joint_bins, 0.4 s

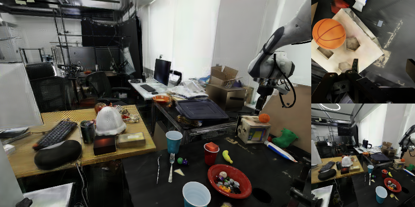R joints -22 39 -23 -107 26 144 -68, 463 -441 232, 4 -1 -100, -11 99 -1, 77. Camera 237 577 592, 71 -61 -35, -65 -76 1

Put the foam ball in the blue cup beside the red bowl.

102 152 132 169 127 112 108 218
